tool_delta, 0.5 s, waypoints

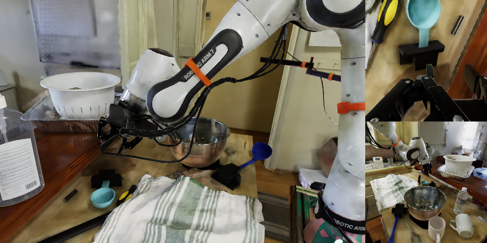R -206 385 649, -45 89 2, -89 -44 -15, 43. Camera 539, 2 39 92, 100 -5 0

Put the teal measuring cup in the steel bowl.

R514482534498499497499
